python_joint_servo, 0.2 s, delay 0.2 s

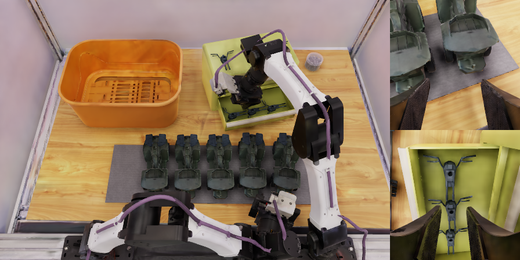R joints 20 129 122 -73 -22 -82, 435 -117 111, 1 39 -92, 97 22 10, 30. L joints -93 127 76 17 -69 -32, 122 -189 69, 91 -35 -22, -36 -93 -1, 64. Camera -183 21 969, 51 2 -86, 1 -100 -1
right.servo_j([0.351, 2.256, 2.136, -1.279, -0.377, -1.433])
right.gripper.move(0.030)
left.servo_j([-1.631, 2.213, 1.324, 0.291, -1.204, -0.556])
left.gripper.move(0.064)

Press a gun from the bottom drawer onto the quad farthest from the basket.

right.servo_j([0.361, 2.309, 2.203, -1.328, -0.395, -1.417])
left.gripper.move(0.065)
